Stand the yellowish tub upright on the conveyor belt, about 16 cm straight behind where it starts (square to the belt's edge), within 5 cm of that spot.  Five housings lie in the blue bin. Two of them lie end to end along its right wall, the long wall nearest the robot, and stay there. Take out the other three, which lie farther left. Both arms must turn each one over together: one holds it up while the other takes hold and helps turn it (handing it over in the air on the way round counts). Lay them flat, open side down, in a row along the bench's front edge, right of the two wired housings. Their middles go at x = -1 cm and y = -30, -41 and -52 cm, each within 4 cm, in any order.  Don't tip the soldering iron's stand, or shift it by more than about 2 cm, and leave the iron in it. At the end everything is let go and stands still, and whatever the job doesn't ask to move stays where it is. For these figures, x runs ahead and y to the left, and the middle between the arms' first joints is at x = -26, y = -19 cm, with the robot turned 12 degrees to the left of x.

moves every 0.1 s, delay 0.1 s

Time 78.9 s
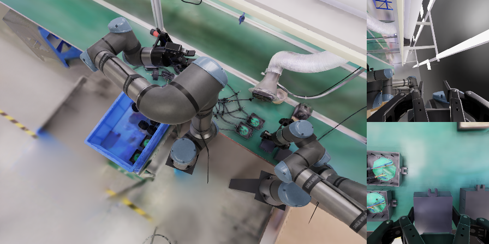C573 R619760298500600500584500446073 L511641354588463471463407505044

R500523498
R500513498
R500506499
R500503500
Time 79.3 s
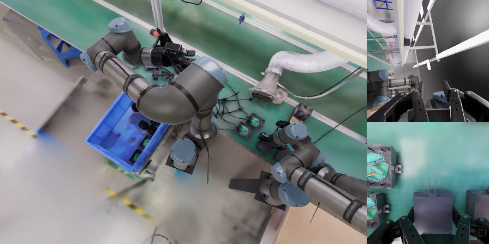C573 R619767297500600500584500446073 L511641354588463471463407505044

hold
hold
hold
R500500500499500500514
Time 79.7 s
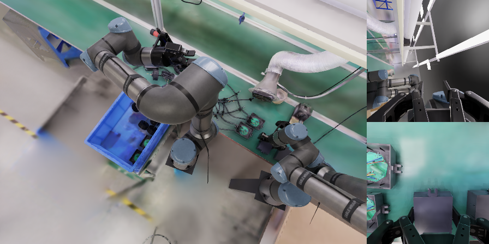C573 R619767297500600500584500446073 L511641354588463471463407505044

R500499500500500500514
R500499500500500500514
R499498500500500500514
R499492500500500500513
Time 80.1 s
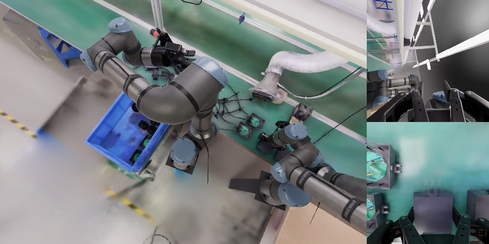C573 R619768297500600500584500446081 L511641354588463471463407505044

R499486501
R500473502
R502461503
R509449512506500497500
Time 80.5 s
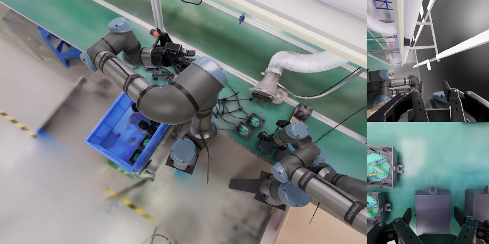C573 R619764297500600500584500446087 L511641354588463471463407505044

R517441521510500494500
R526440534515500490500
R533441543517500489500
R538443549519500488500
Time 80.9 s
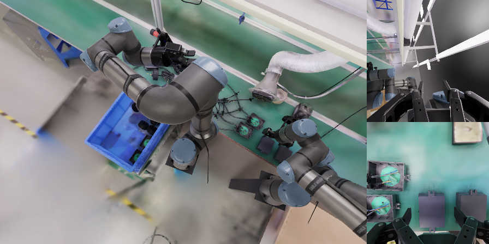C573 R622752302504600507584500446087 L511641354588463471463407505044

R541444553519500487500
R542445555520500487500
R542446556520500487500
R539450553518500488500
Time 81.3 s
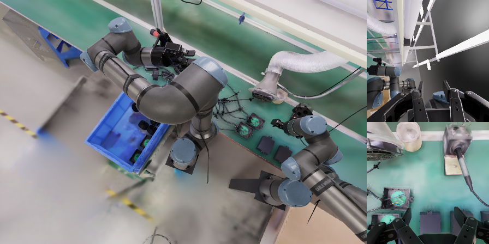C573 R630740313513597520584500446087 L511641354588463471463407505044

R537454549517500489500
R530462540513500491500
R525469533509500494500
R517479522506500496500
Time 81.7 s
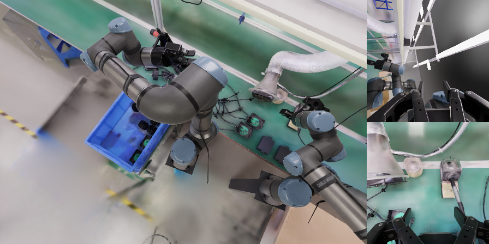C573 R640727326523591536584500446087 L511641354588463471463407505044

R511487514503500498500
R506493508
R503497504
R501499502
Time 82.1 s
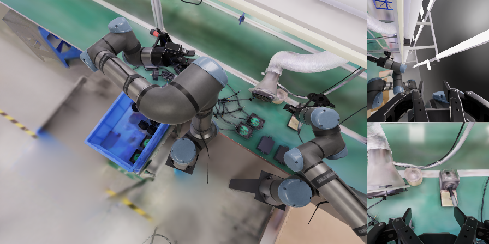C573 R643723330525589539584500447087 L511641354588463471463407505044

hold
hold
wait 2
R500500500503500498460
R500500500506500496460
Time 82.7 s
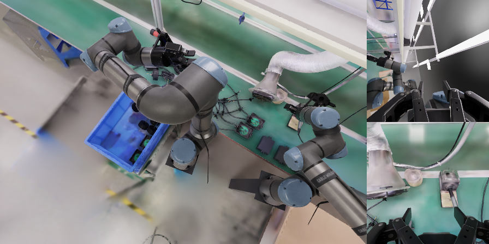C573 R643723331525589539584500446087 L511641354588463471463407505044

R500500500511501493460
R501500500515501490490
R501499501517501489461
R501499501518500489475
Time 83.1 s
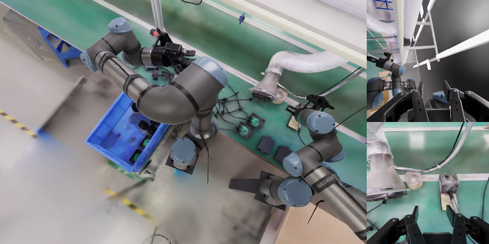C573 R643723331530584545584499446054 L511641354588463471463407505044

R501499501514500491489
R500499500509500494489
R500500500505500497500
hold
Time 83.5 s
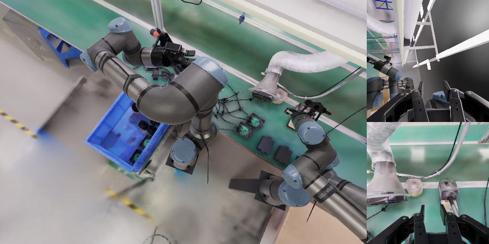C573 R643722331536575555584500446036 L511641354588463471463407505044

hold
hold
hold
R500501501
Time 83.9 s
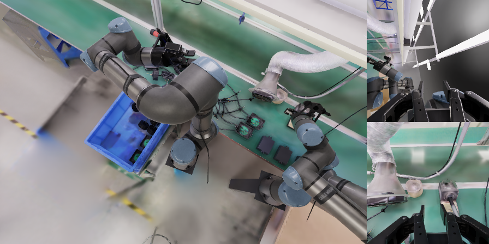C573 R643722331537574556584500446036 L511641354588463471463407505044

R499502506498500500500
R499504515497501501500
R499509526495502502500
R500514538493503503500
R504523549492503504500
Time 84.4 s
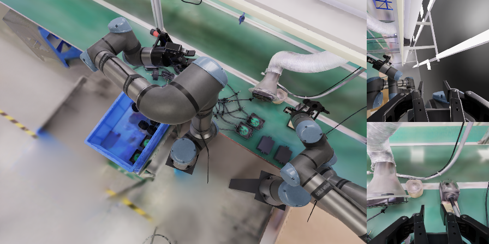C573 R643723334537576554584499445036 L511641354588463471463407505044

R509534558492503505500
R516545564492503506500
R523555565493502506500
R529561563494502506500
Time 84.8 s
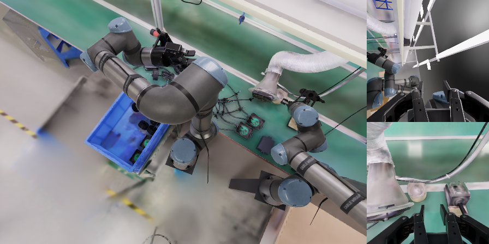C573 R644729345536580549582498443036 L511641354588463471463407505044

R532562556495501506500
R531557546496501505500
R526546534498501504500
R518532522
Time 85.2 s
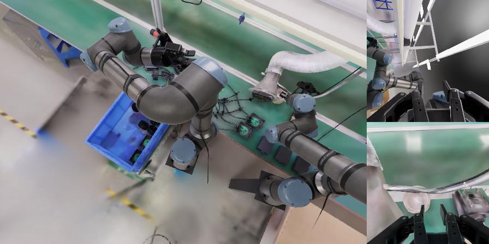C573 R650743359532584544582499442036 L511641354588463471463407505044

R511519513
R506510507
R503505504
R502502502
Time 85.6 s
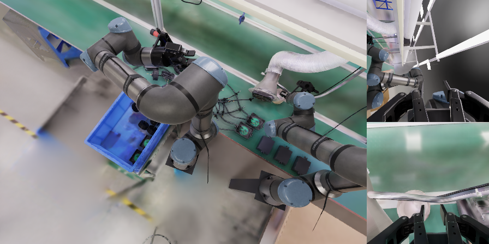C573 R654750364531585543581500442036 L511641354588463471463407505044

R501501502
hold
hold
hold
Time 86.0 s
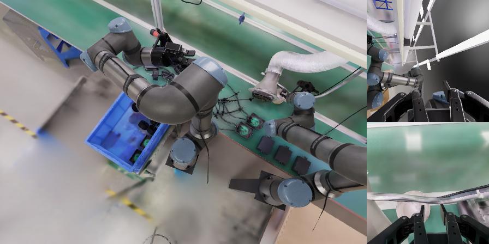C573 R655751364531585543581500442036 L511641354588463471463407505044

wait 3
R501508503
R503522509
R504530512
R504526511
R503519507
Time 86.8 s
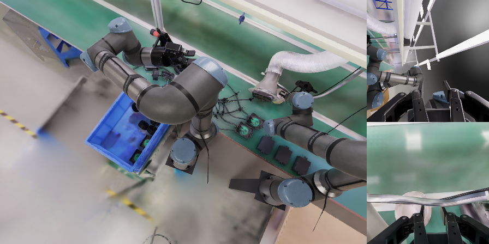C573 R655754366531585543581500442036 L511641354588463471463407505044

R502511504
R501506502
R501503501
hold
